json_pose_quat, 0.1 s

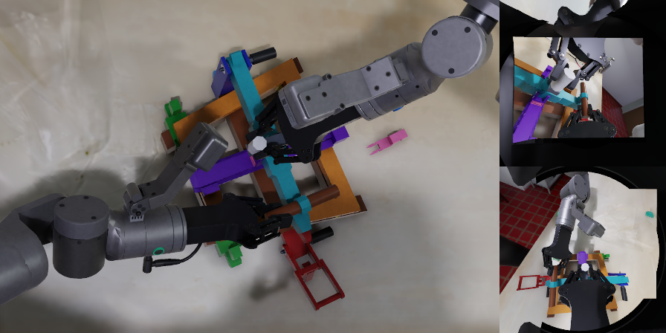R 374 63 173, -24 66 -71, 90 42 9, 18. L 296 23 118, 18 -95 -24, -67 -30 68, 17. Camera 178 198 848, 24 -18 -96, 1 -98 18
{"right": {"position": [0.374, 0.063, 0.173], "rotation": [0.296, -0.484, -0.788, -0.239], "gripper": 0.018}, "left": {"position": [0.296, 0.023, 0.118], "rotation": [0.544, 0.753, -0.235, 0.286], "gripper": 0.017}}

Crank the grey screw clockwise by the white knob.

{"right": {"position": [0.395, 0.066, 0.175], "rotation": [0.294, -0.484, -0.788, -0.242], "gripper": 0.005}, "left": {"gripper": 0.004}}
